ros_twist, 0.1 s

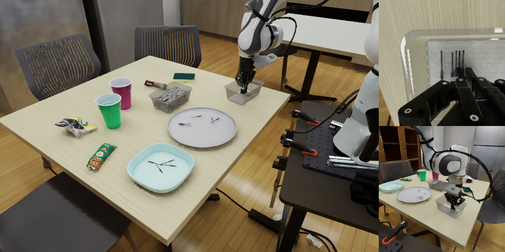R 439 -291 26, 0 0 -100, 33 94 0, 9. Camera 215 790 583, 35 -74 -58, -91 -42 -1

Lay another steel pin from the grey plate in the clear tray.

twist: {linear: {x: -0.001, y: 0.002, z: 0.136}, angular: {x: 0.02, y: 0.03, z: -0.40}}
gripper: {position: 0.009}
